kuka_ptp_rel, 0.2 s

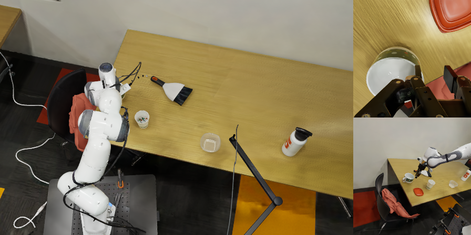R joints -38 41 34 -103 -26 140 -32, 667 -68 155, 8 7 -99, -62 78 1, 38. Camera -403 -391 1928, 45 -3 -89, -7 -100 0

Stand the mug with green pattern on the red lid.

PTP_REL {A1 2.00, A2 1.95, A3 -0.31, A4 3.70, A5 -0.26, A6 -2.98, A7 -0.48}
GRIP(38.2)
